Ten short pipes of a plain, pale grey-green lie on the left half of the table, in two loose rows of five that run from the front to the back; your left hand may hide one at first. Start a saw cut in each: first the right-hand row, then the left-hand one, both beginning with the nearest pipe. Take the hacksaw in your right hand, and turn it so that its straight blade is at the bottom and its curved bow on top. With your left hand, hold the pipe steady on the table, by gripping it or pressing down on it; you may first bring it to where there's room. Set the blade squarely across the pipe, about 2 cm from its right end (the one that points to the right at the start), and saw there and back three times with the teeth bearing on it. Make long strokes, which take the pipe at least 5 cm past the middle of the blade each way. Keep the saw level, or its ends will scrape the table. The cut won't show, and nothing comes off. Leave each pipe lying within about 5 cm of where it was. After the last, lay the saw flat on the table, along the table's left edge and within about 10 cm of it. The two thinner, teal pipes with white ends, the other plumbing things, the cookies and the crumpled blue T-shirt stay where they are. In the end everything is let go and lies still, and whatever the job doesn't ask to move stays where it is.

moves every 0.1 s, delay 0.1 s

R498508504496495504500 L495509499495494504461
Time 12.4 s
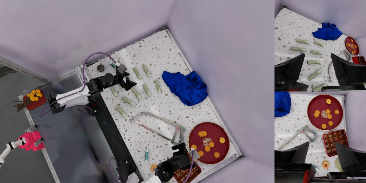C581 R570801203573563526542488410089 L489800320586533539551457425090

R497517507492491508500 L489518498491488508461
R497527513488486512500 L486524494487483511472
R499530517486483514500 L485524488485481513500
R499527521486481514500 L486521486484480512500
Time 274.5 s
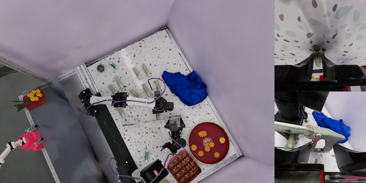C581 R562835260495512599592463509072 L533861269502600502599498515025

R501498500 L499505493
R501498500 L499505493
R504502500 L499505494
R507506499501500499490 L499505494
R507511499 L499505493
R507515498 L499505493
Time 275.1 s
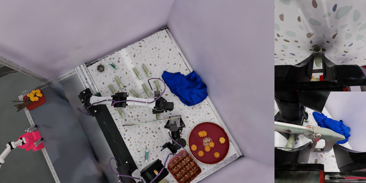C581 R562836260494511599592462510072 L533861269502600502599498515025

R506514498499501500490 L499505493
R503511498498501499490 L499505494
R512509498498502497490 L499505493
R522507499498504496490 L499505493
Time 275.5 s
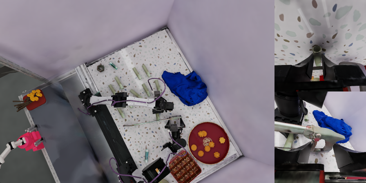C581 R563838259494511599592463510072 L533861269502600502599498515025

R536507501498503496490 L499505494
R551507501498504496490 L499505493
R556507500498505496490 L499505493
R560506499498507494490 L499505493
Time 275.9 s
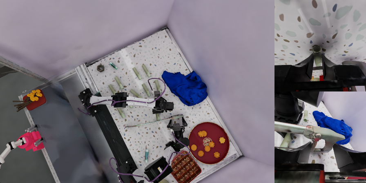C581 R568839261490510599592464513072 L533861269502600502599498516026

R558506500497506493490 L498505493
R555505503497505493490 L498505493
R557504503498505492490 L499505494
R559503501498506491490 L498505493
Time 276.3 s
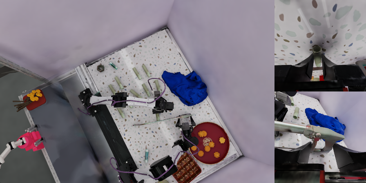C581 R582839263491509599592464512072 L533861269502600502599498516025

R555503499498506491490 L498505493
R548502499498506492490 L498505493
R540501500499505493490 L498505493
R517504503499502496490 L498505494
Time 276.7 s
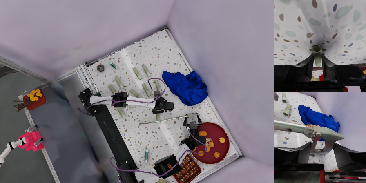C581 R593839264492509599592464511072 L533861269502600502599498516025

R497507505498500498490 L498505493
R479506501498502498490 L498505494
R465505498498503497490 L498505493
R461503497498502496490 L498505493
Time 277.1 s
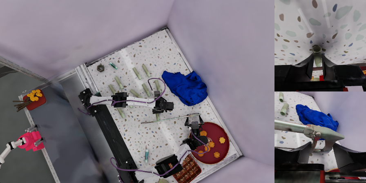C581 R595840263495510599593465508072 L533861269502600502599498516026

R452498501499498495490 L498505494
R447497505500496495490 L498505494
R445499504499496496490 L498505494
R442501503498495497490 L498505494
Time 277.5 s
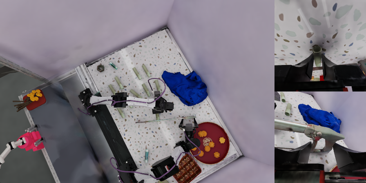C581 R585841259499510599594465504072 L533861269502600502599498515026

R440503503498495498490 L498504495
R443505501497496500490 L498504495
R452507500497497500490 L498504495
R462507500497497500490 L498504496
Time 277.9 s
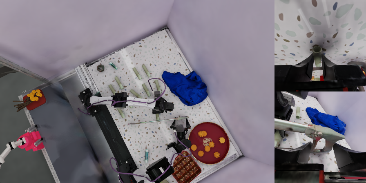C581 R571839259498509600593463505072 L533862268502600502599498514025

R486506500497500498490 L498504496
R503505500497501496490 L498504496
R519506503497500497490 L498504496
R533506505496500498490 L498504496
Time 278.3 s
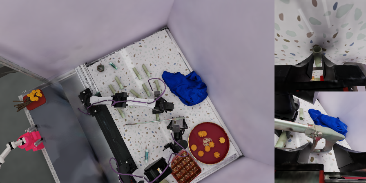C581 R568839258498509600592461505072 L533862268502600502599498514025

R539506507497500498490 L498504496
R549506504497502497490 L498504496
R552505501497504497490 L498504496
R551505502497503497490 L498504496
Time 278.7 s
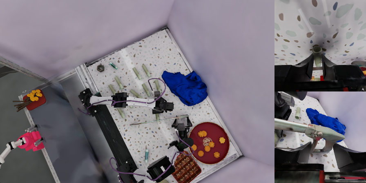C581 R577839261495509599591460509072 L533862268502600502599498514025

R552503502498504496490 L498504496
R553502502498504496490 L498504496
R548502501498503495490 L498504496
R540502502498503496490 L498504496
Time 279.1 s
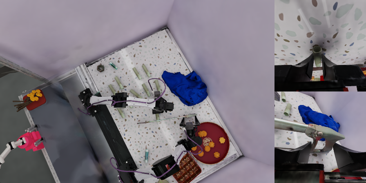C581 R590839263495509599591460508072 L533862268502600502599498514025

R532501502499502497490 L498504496
R510504504499499500490 L498504496
R490507506498498502490 L498504496
R473505501 L498504496
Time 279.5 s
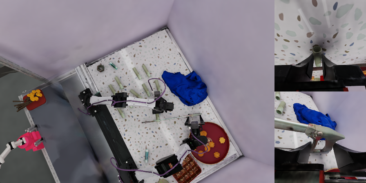C581 R597839264495509600591460508072 L533862268502600502599498515025

R459505498498500501490 L498504496
R457501497 L498504496
R451495500499498497490 L498504496
R448496503499497498490 L498504496
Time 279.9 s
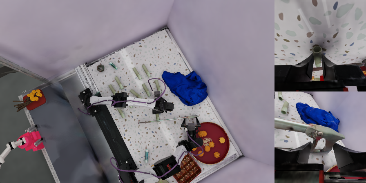C581 R590842261498510599593464505072 L533862268502600502599498515025

R449496502499498498490 L498504496
R446497502499497498490 L498504497
R445498502499497498490 L498504497
R448499500 L498504497
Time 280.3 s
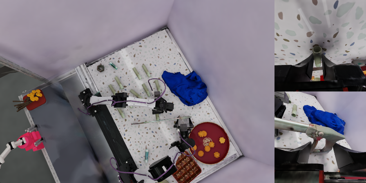C581 R577841259498510599593464505073 L533862268502600501599498514025

R456501500498498499490 L498504498
R465503500498498499490 L498504498
R488502501498500497490 L498504498
R505500500498502495490 L498503498
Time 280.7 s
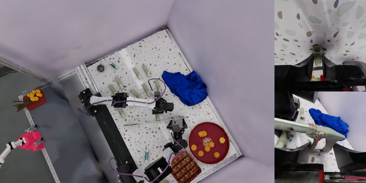C581 R567840258498509600592462505073 L533862268502600501599498514025

R521502503497501496490 L498503498
R536502505497500497490 L499503499
R541502507497500497490 L498503499
R548504504498502498490 L498504498
